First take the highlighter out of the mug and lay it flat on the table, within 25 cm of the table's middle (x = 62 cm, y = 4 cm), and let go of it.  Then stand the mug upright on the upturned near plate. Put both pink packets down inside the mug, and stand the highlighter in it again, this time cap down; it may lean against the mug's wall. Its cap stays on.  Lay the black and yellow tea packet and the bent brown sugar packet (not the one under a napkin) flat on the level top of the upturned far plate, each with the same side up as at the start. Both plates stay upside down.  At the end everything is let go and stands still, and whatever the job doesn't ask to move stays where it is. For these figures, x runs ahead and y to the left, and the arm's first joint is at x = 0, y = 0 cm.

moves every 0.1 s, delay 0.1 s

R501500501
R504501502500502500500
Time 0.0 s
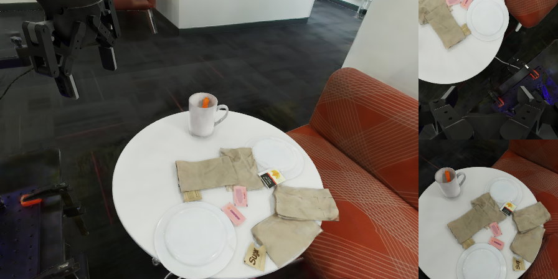C542 R459555340502600500470501405085

R508502505501504499500
R512504508502507499500
R516505511502509498500
R520507514502511499500
R523508518503513498500
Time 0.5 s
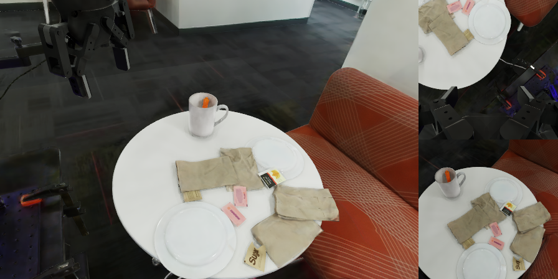C542 R465556343504600502459504409085

R526510521504515499500
R527511524505517498500
R529513526505518499500
R530515530506519499500
R531517532506520499500
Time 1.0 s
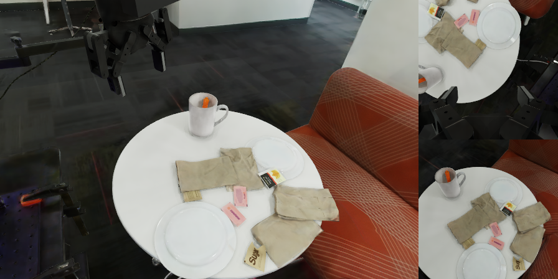C542 R478561354508599508437511423085

R530518535507521499500
R529519537507521500500
R529521540508522501500
R527523542509522502500
R525525544509522502500
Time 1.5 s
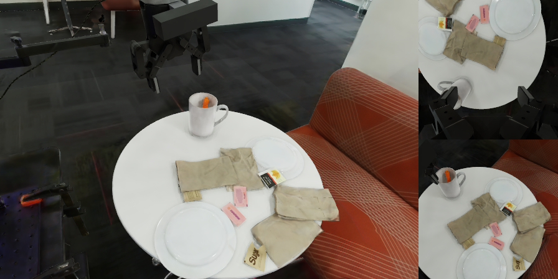C542 R491570371512598516415519450085

R523526545509522502500
R521527545509522503500
R518528545509522504500
R514529545509520505500
R512529545509520505500
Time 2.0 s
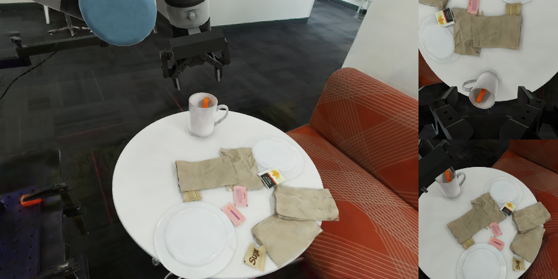C542 R500581391515596525403519485085

R509529544509519505500
R507528542509518506500
R504527540508516506500
R502526537508515506500
R500525534507514505500
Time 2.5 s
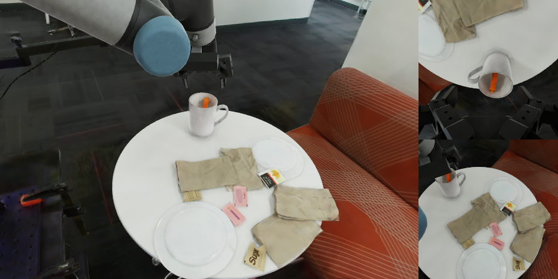C542 R504593409515593534402511514085

R499523531506513505500
R498520527505511505500
R497517523505509505500
R497514518504507504500
R497511514503505503500
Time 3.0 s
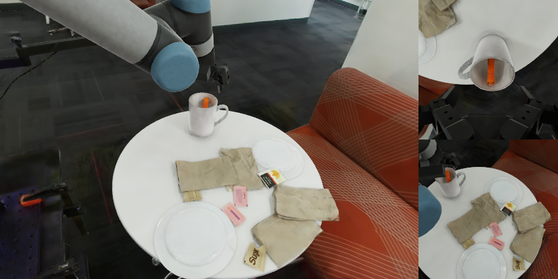C542 R503601420515591539405502531085

R497508509501503502500
R498504504
R498502502
R499502501
R498502501
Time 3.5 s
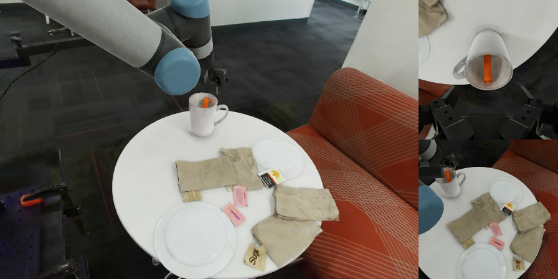C542 R503603423514591540406500534085

R499502500
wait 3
R500507501500499500460
R501512503500498500460
R502516504500497500460
R502515504500497500460
R502514504500497500472
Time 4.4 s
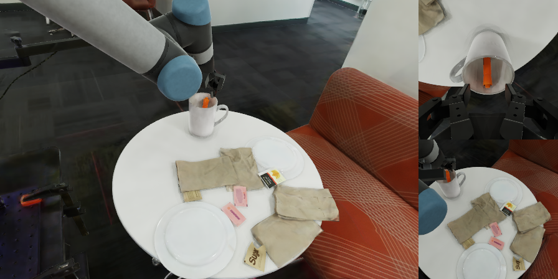C542 R503608423513591540405500531041

R503512504500497500482
R503510504
R502505503
R501505503
R501505503
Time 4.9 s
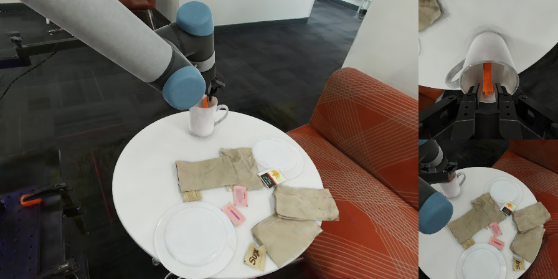C542 R504612425512591540404500529023

R502507504
R502506504
R502505504
R501504504
R501504503
